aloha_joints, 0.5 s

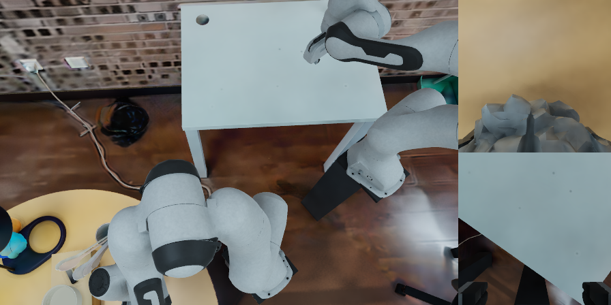R joints -1 -38 0 -158 0 119 44, 326 -281 307, -3 0 -100, 1 -100 0, 78. L joints 34 18 30 -154 -11 157 76, 124 612 40, -17 -16 -97, 69 -73 0, 59. Camera -44 406 1293, 28 -22 -94, -61 -79 0
[0.593, 0.317, 0.520, -2.679, -0.190, 2.732, 1.321, 0.76, -0.012, -0.655, -0.007, -2.764, -0.006, 2.080, 0.766, 0.99]

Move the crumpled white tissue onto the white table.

[0.435, 0.182, 0.555, -2.765, -0.082, 2.699, 1.158, 0.73, -0.012, -0.655, -0.007, -2.764, -0.006, 2.080, 0.766, 0.99]
